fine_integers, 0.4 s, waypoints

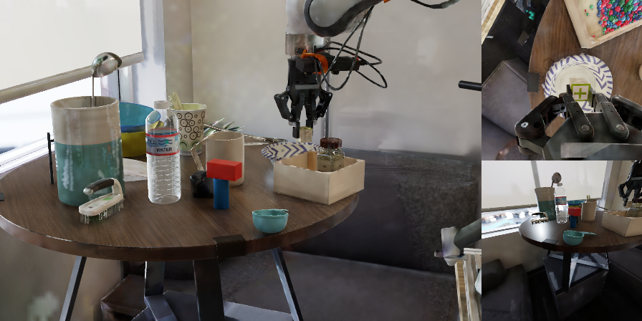R 447 -108 84, 1 3 -100, 78 62 2, 30. Camera 215 1449 461, 23 -94 -27, -97 -23 -1
44734,-10787,8377,-13603,-28285,-443,2963

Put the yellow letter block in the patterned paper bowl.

44870,-11646,8047,-13345,-28413,-39,32
